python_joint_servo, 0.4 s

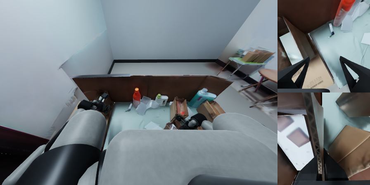R joints 25 62 -5 -125 35 71 -5, 274 -313 167, -1 1 -100, 40 -92 -1, 3. L joints 24 53 17 -124 17 52 -36, 447 342 271, 46 -24 -86, -46 -89 -1, 89. Torso joints 680. Base. Camera 64 59 863, 69 0 -72, 1 -100 1
right.servo_j([0.441, 1.083, -0.081, -2.174, 0.605, 1.238, -0.082])
right.gripper.move(0.003)
left.servo_j([0.419, 0.920, 0.305, -2.170, 0.298, 0.901, -0.631])
left.gripper.move(0.089)
torso.move(0.680)
base.move(0.000, 0.000, 0.000)

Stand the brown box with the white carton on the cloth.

right.servo_j([0.455, 1.143, -0.040, -2.231, 0.717, 1.253, -0.022])
right.gripper.move(0.000)
